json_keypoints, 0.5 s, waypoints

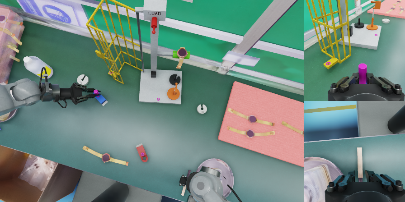R 216 -317 15, -9 0 -100, 6 100 0, 25. L 480 170 62, 40 -74 -54, -88 -47 0, 17. Camera 295 -137 997, 23 7 -97, 28 -96 0
{"right": {"points": [226.2, -317.0, 134.2, 214.3, -339.5, 14.7, 217.1, -294.2, 14.5]}, "left": {"points": [432.7, 259.1, 127.3, 464.1, 161.8, 61.8, 496.5, 179.1, 62.0]}}

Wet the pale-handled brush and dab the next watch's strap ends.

{"right": {"points": [227.1, -317.5, 133.7, 216.2, -327.4, 14.1, 217.5, -307.5, 14.0]}, "left": {"points": [432.7, 259.1, 127.2, 471.4, 165.8, 61.8, 489.0, 175.1, 61.9]}}
